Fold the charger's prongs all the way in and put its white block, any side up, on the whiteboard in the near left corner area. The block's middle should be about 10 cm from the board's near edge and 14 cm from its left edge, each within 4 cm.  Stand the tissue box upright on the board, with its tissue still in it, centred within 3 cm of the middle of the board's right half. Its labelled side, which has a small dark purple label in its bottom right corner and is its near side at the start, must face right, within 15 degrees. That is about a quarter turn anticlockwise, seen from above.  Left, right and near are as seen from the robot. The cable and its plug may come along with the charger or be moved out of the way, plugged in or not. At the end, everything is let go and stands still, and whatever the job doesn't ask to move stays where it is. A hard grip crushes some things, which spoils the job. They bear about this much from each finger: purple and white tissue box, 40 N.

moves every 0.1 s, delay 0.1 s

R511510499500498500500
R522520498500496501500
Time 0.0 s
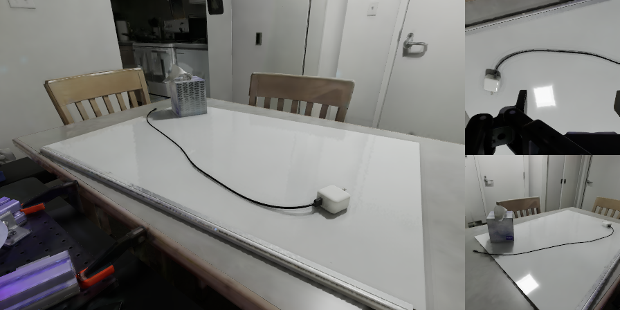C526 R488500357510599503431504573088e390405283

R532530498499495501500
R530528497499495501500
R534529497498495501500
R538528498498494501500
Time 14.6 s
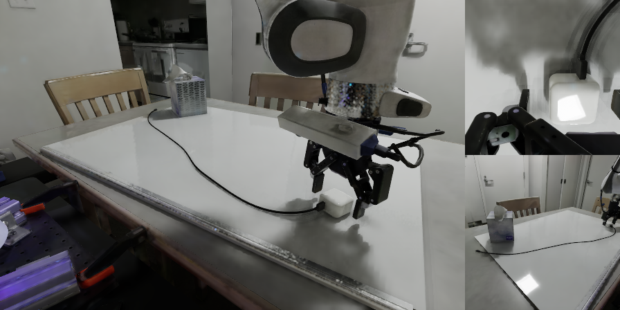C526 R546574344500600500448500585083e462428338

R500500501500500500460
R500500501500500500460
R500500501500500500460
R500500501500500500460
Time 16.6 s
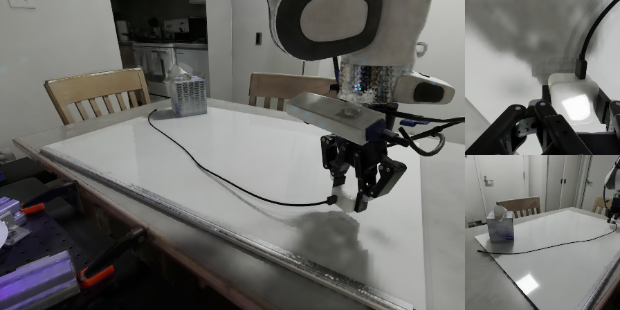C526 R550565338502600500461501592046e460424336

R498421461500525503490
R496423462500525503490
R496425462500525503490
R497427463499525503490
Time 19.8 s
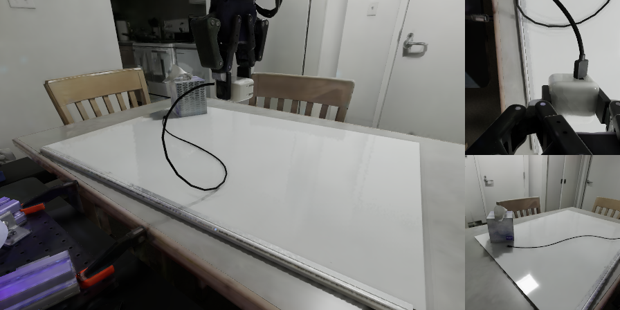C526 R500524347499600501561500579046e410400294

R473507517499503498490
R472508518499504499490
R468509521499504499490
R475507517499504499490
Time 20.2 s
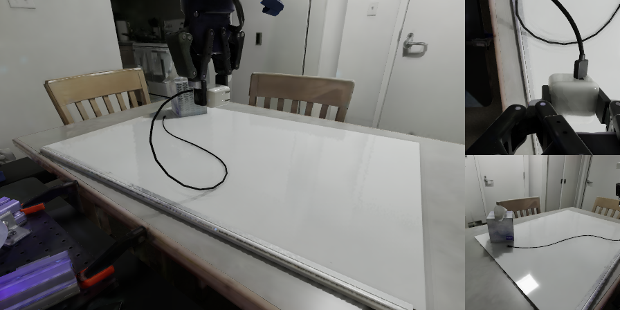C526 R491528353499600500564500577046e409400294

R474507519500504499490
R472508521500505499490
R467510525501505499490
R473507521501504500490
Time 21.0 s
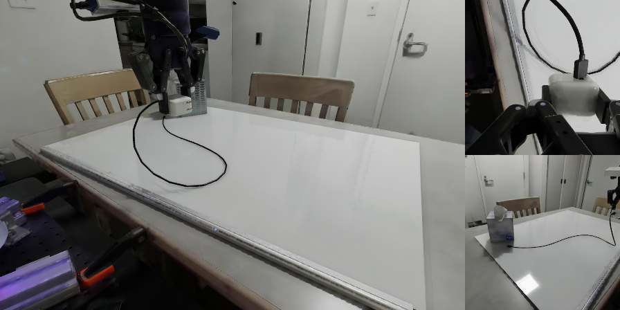C526 R473535365501600500569499572046e407400296

R473511523500505501490
R472512524500505501490
R469515527500505501490
R475513522499504501490
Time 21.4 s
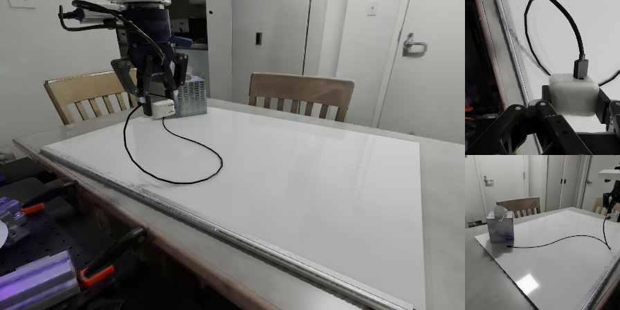C526 R464538372501600501572499569046e407399298

R474514523499504501490
R472515525499505501490
R468517529499506501490
R474514524499505501490
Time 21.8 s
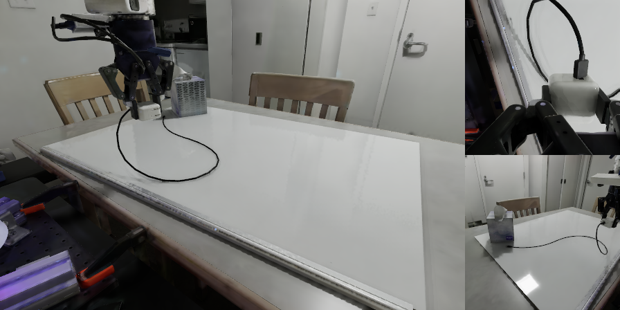C526 R455541378501600501575499567046e409399302

R473515525499504501490
R473515527499505501490
R469516531499505501490
R475513528499504501490
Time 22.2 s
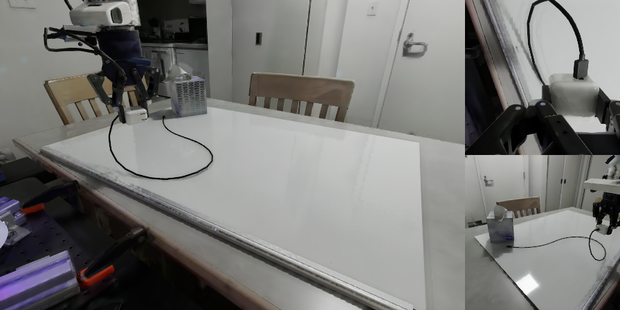C526 R446545384501600501577499563046e410399308

R473514529499504501490
R472515531499505501490
R468517534499506501490
R473515529499505501490
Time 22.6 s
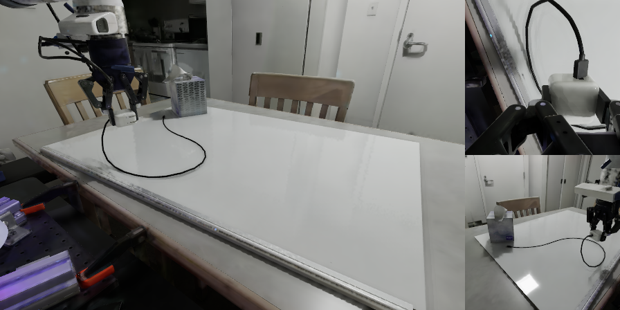C526 R438549390501600501580498561046e411399315

R472516530499505501490
R471517531499505501490
R467518534499505501490
R473515529499503501490
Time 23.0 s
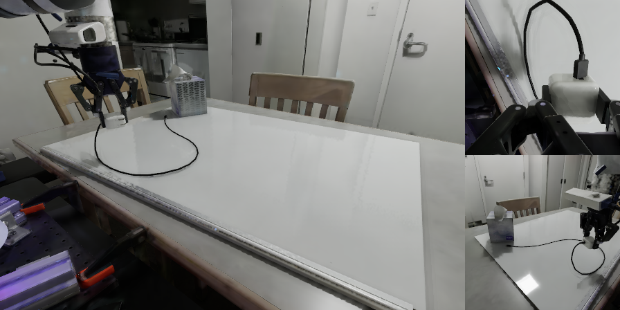C526 R428552397501600501583499556046e411401323

R473518530499503500490
R473520531499503500490
R469522533499504500490
R475519528498503500490
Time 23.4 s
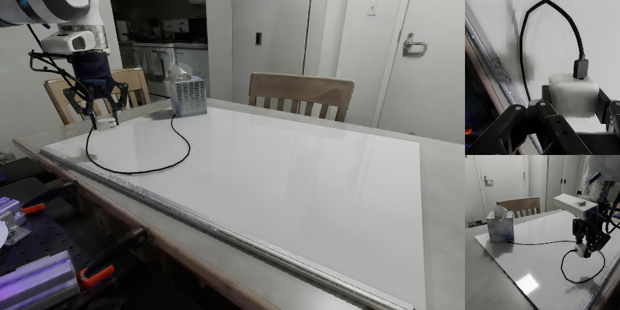C526 R420556404500600501585499553046e412403331

R477524527498503500490
R481526525
R483527524
R487524520499501499490
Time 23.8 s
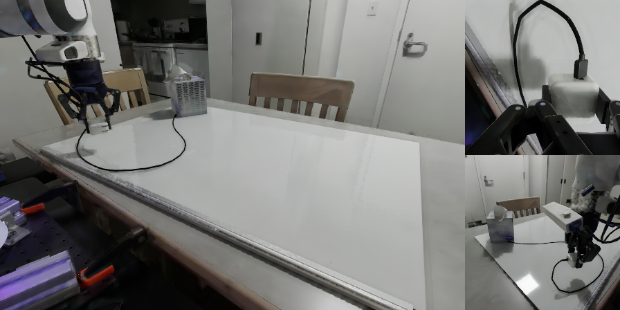C526 R411561409500600501586500550046e413406339

R492524517e492516531
R497522514e489515528
R499520512
R498518511
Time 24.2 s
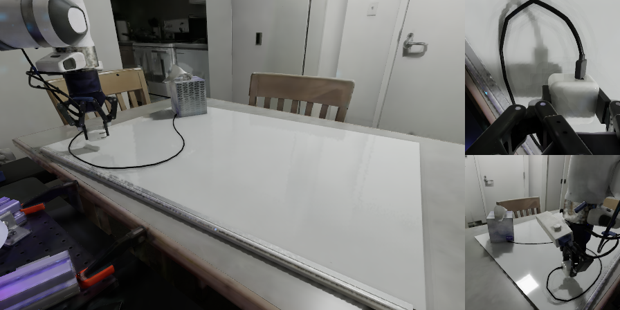C526 R408567412500600500587500550046e412409346

R499516510
R500514510
R500514510e488511516
R500514510e486511516
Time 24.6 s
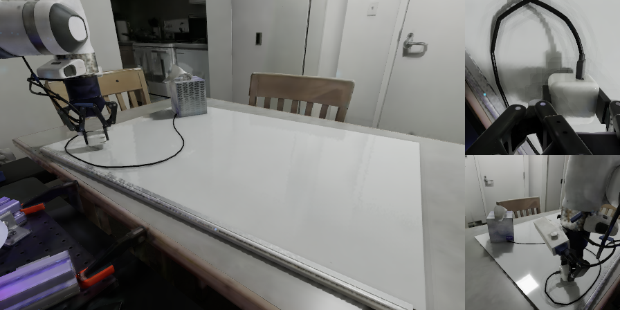C526 R407570413500600500587500550046e410412350

R500512509
R500509508
R503507507
R505505506
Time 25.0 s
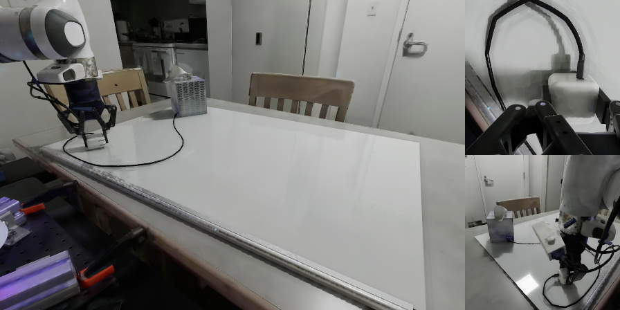C526 R405573414500600500587500549046e407413352

R505504506
R504504506
R503503505
R501503503
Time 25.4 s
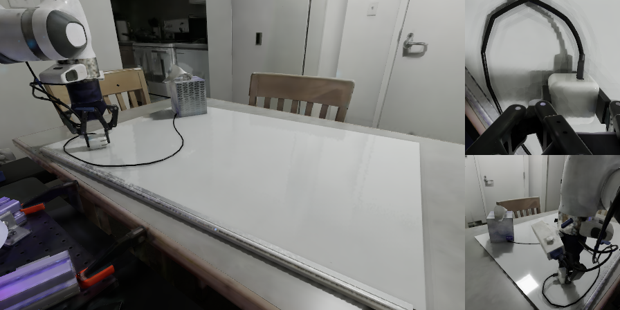C526 R406573415501600500587499549046e407413353

R500502501
hold
hold
hold
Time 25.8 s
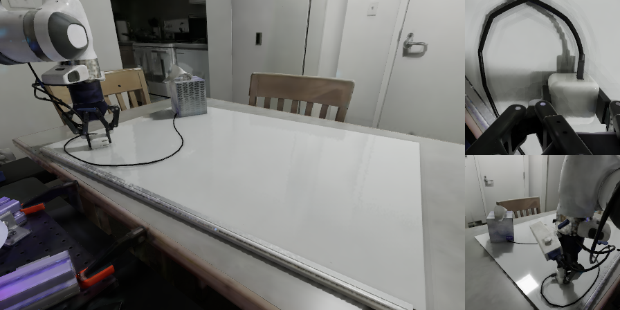C526 R407574416501600500587499550046e407414354

hold
R500500498499501500521
R500500498499501500521
R500500498499500500521
R500500499500500500514
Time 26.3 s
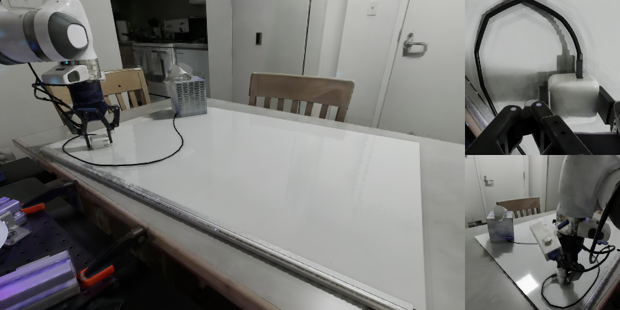C526 R407574416501600500587499550056e407414354

R500499500500500500505
hold
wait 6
R500478500
R500458500
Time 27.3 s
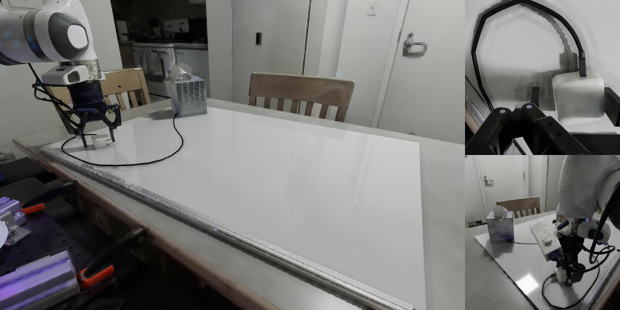C526 R407574416501600499587500550066e407414353

R503439505
R506427509
R511432514501493499500
R515443517500485497500
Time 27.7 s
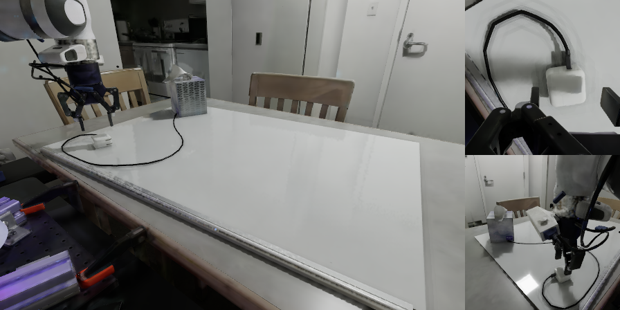C526 R407560419501600499587500550066e407408345

R520457522500479495500
R524469528499476493500
R528476533498475493500
R530479537498474493500
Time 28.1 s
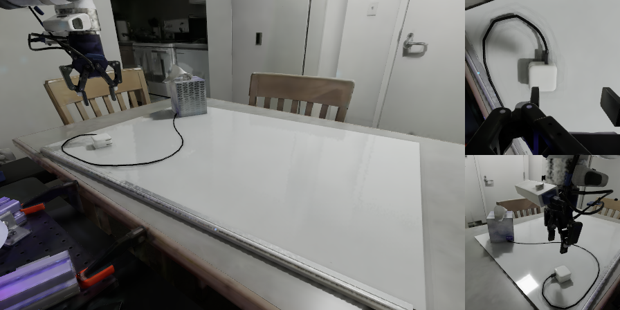C526 R410546425504600499576498565066e408405337

R525487530499481494500
R525490532498481494500
R526492534498479493500
R522495528498483494500
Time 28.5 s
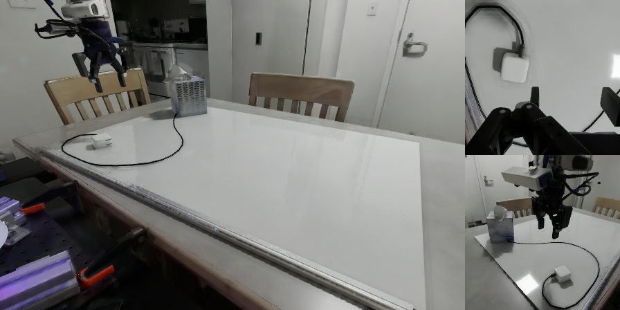C526 R416539434508600500561495579066e409405338

R524493532498482494500
R526491535498479494500
R523493529498483494500
R525492533498482494500
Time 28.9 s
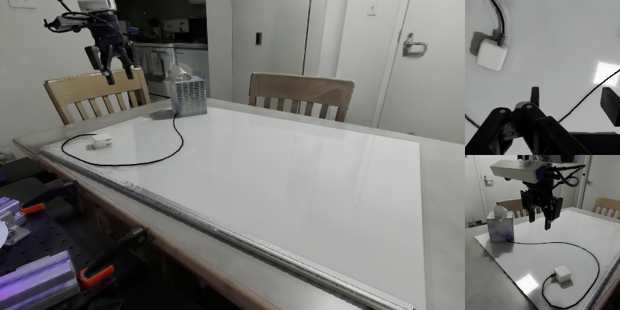C526 R420535442513599501545494589066e409407342

R526491536498479493500
R522494530498483494500
R524493533498482494500
R526492536498479493500
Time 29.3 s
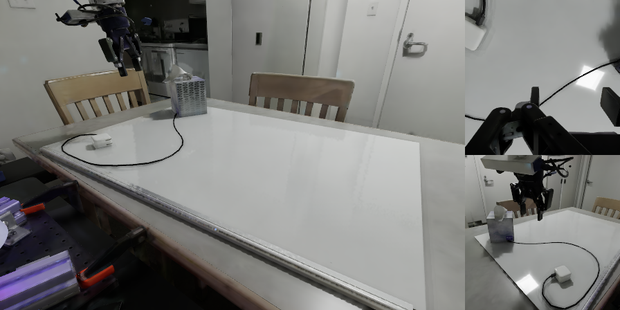C526 R425531451516599502529493596066e410409345

R522495530498483494500
R524495533498482494500
R525495537498479494500
R521498531498483494500
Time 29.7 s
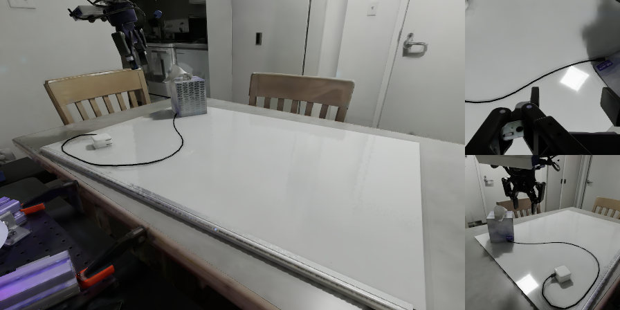C526 R430527459520598504511493599066e411411349

R524498534498482494500
R525498538498479493500
R521500531498483495500
R522501535499485495500
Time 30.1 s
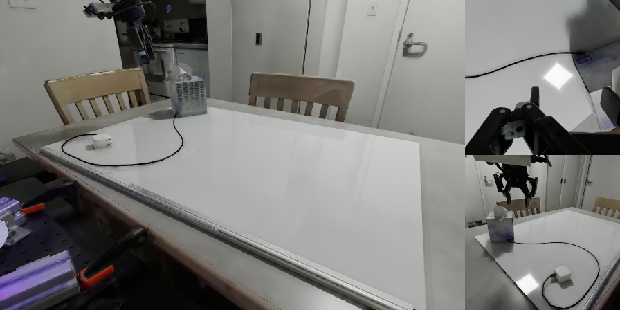C526 R435525467523597507493494600066e412414353

R524501539498485495500
R526501543498485495500
R528502547498485495500
R529504550499485495500
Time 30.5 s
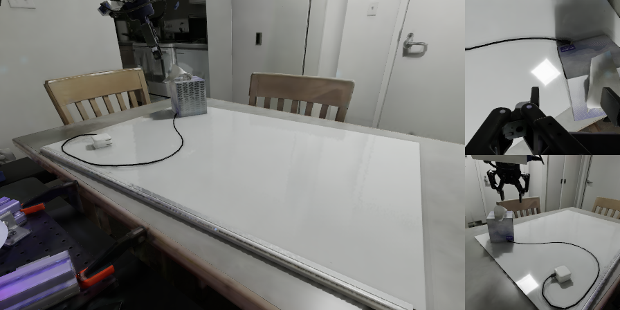C526 R441522477525596510479496598066e413418358

R529506549499485495500
R524508540499488496500
R521509536499490496500
R519509532499491497500
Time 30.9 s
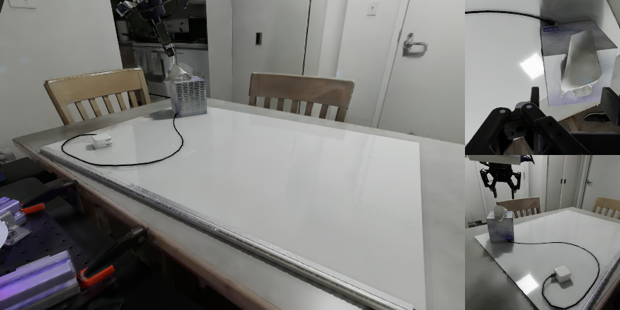C526 R447522488527595513467497594066e416424365

R517508529499492497500
R516507526499493497500
R515507522499494497500
R513507519499495498500
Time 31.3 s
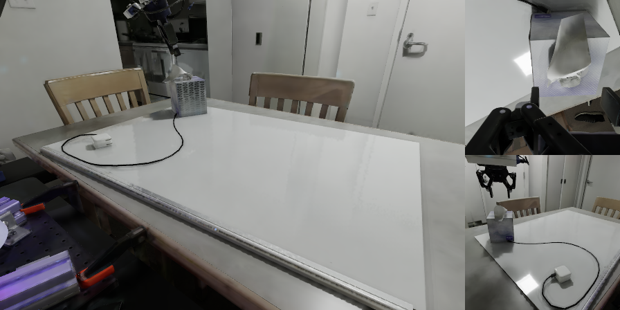C526 R450522494528595514460498592066e417430370

R512508517499496498500
R512508516500496498500
R512508515500496498500
R512508514500496498500
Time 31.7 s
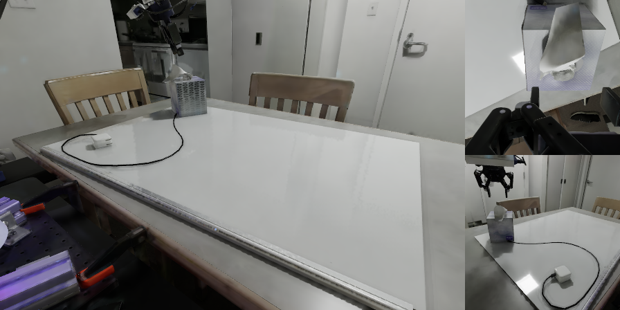C526 R452522498528595514458499591066e418433372

R510507511500497498500
R509507509
R508507506
R507506505
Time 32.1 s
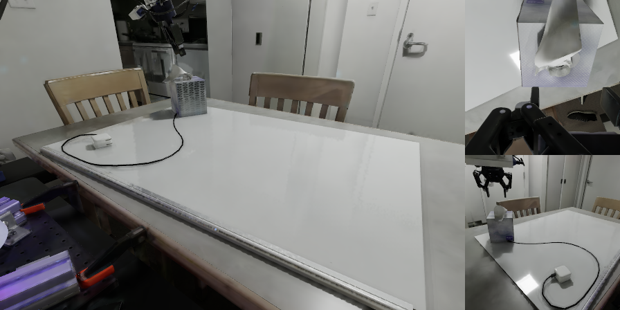C526 R453523500528595515456499590066e419435374

R507506504
R507506504
R506506503
R504505502
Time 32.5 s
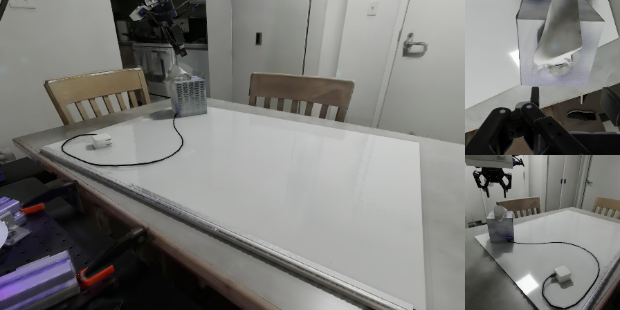C526 R454523501529594515455500589066e419436374

R502503502
hold
R498499501
R498498500
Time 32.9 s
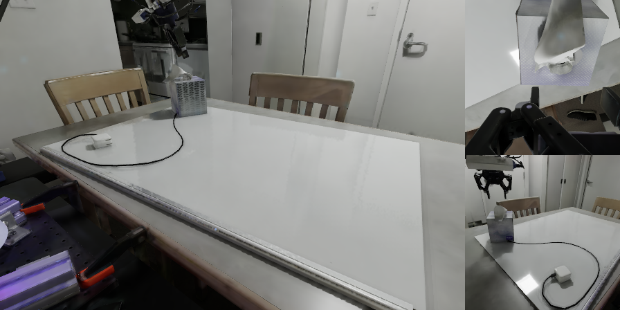C526 R455525501529594515455500589066e420437375

hold
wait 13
R512508503
R523516508
R530521511
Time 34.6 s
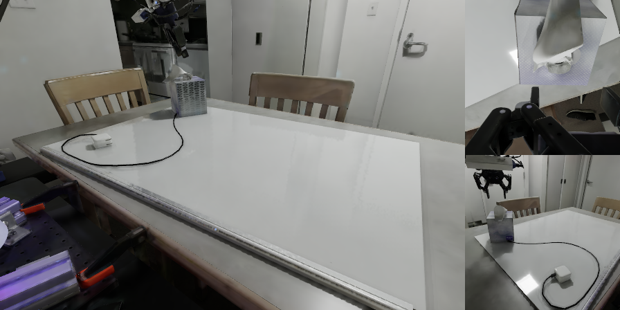C526 R456525501529594515455500589066e421438375

R537527518
R540530524501501501500
R537529525
R532532525
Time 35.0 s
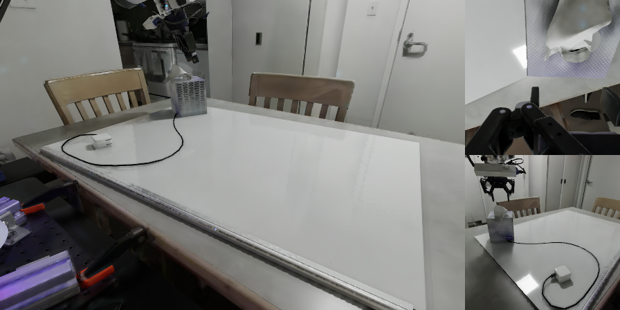C526 R465530503531594514455501589066e424444378

R525532522
R519530520
R514525518
R508522514501501503500
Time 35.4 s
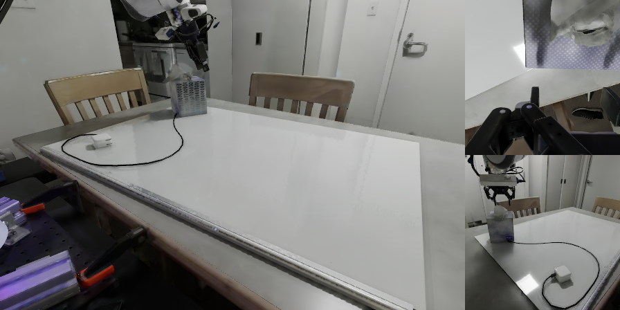C526 R473538506532594514455502590066e427454381

R504520511501501503500
R501518509501501503500
R500517507501501503500
R500516506501501503500
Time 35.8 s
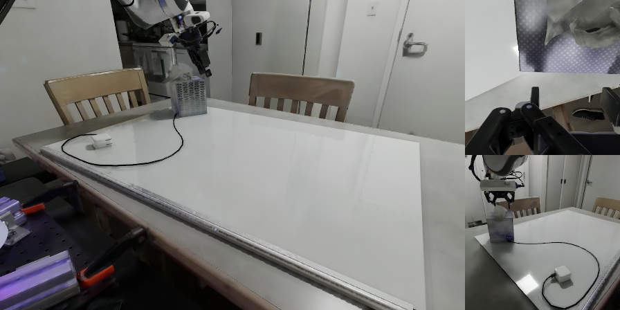C526 R474542508532594514456502590066e428460383

R500516506501501503500
R499516506501501503500
R499514506502501503500
R499512506502501503500
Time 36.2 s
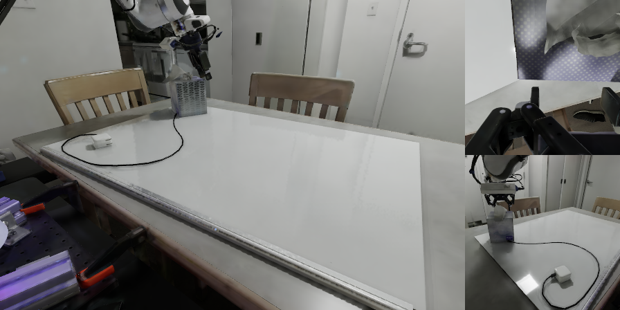C526 R474545508532594513456503590066e428462384

R499508506502501503500
R500507507502501503500
R500506507502501503500
R500506506502501503500
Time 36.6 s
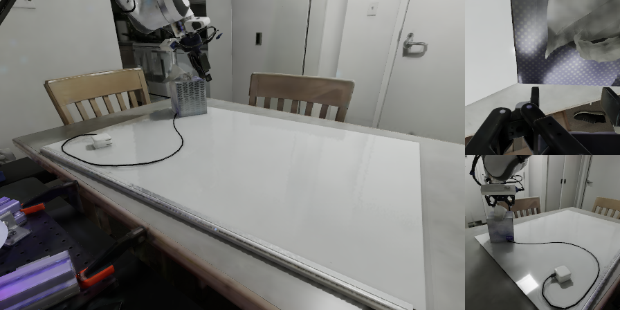C526 R474546508531594513456503590066e428463384

R501506505
R502505503
R502502502
hold
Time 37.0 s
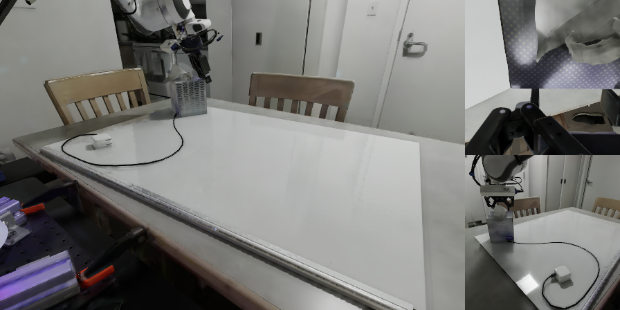C526 R474548509529595514457500590066e428465384

hold
hold
hold
hold
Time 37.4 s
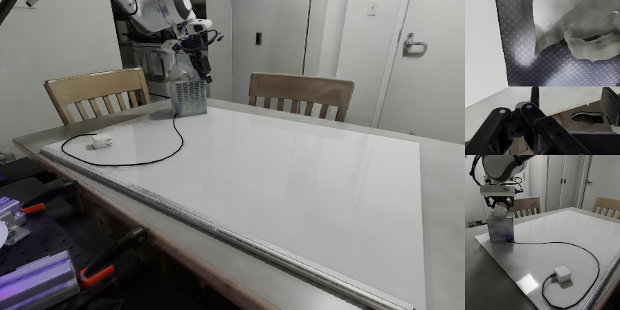C526 R474548510529595514456500590066e429466384

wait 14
R494499498500499500500
R488499496500498500500
R480499498500492500500
R474498500501486499500
R468499501501480500500
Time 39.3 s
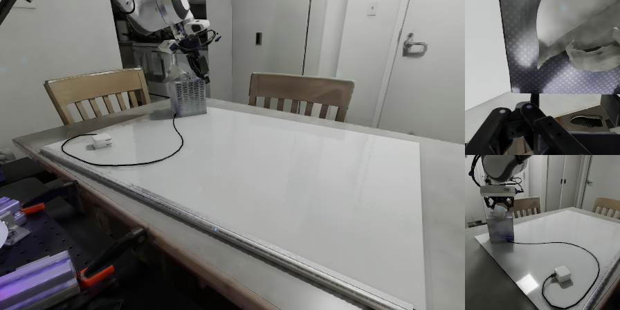C526 R471548509528595514453501588066e428463384

R463500499501476500500
R460501496501474500500
R460501493500473500500
R460500489500473500500
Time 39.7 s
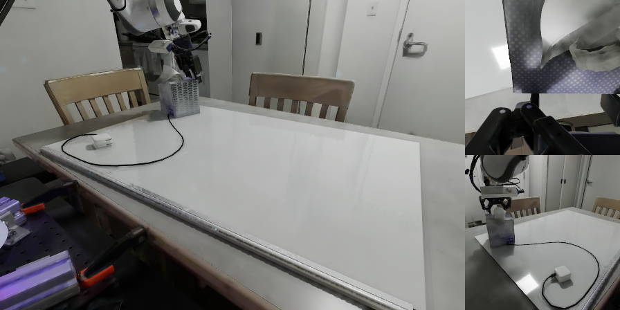C526 R463548509525595519438500578066e426456382

R462499487500472501500
R464499484500472501500
R466499483500472500500
R467499480501472500500
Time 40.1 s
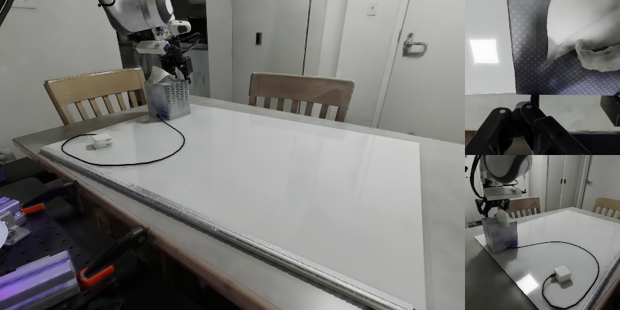C526 R450549506517596524417500556066e426447379

R467498479501472500500
R469498477501472500500
R471497475501472500500
R475497476501474500500
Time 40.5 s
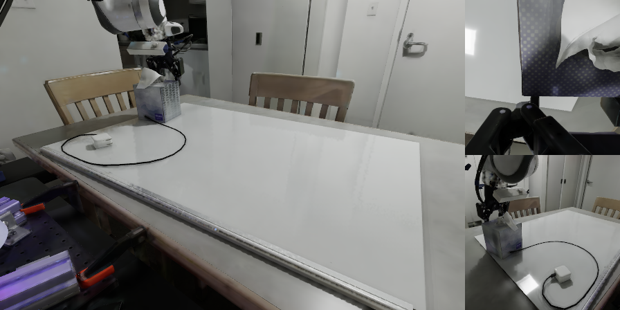C526 R440550500508596525405500532066e428441375

R480496478501477500500
R484495481502480499500
R491495489503486499500
R493495492503489499500
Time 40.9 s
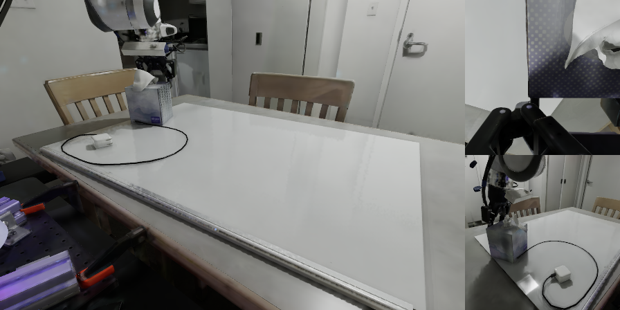C526 R433550493502597525401499513066e431436371

R495495495503490499500
R496494496503491499500
R497494497504491499500
R497494498504492499500
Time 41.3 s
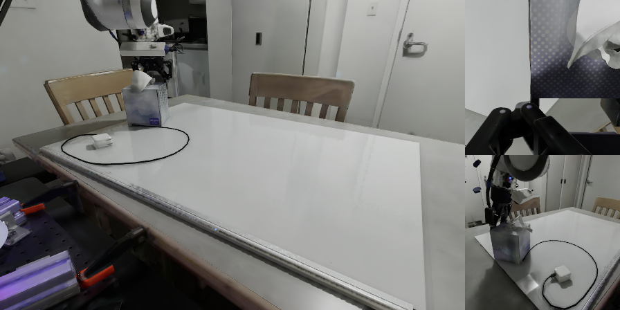C526 R430551489500597524400499502066e432433369

R497494498504492500500
R498494499503492500500
R500493502504494500500
R501493505504496499500
